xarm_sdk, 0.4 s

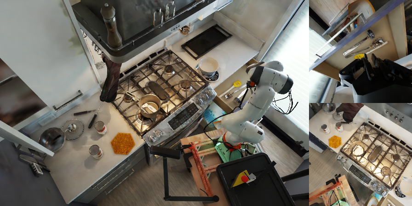R 429 -406 41, 26 4 -97, 17 98 8, 22. Camera -321 627 1531, 47 -11 -88, -24 -97 0
arm.set_servo_cartesian([429.4, -405.6, 41.0, 175.1, 14.3, 168.9])
arm.set_gripper_position(215)

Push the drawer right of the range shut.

arm.set_servo_cartesian([364.8, -440.7, 16.4, 176.5, 19.4, 182.7])
arm.set_gripper_position(0)
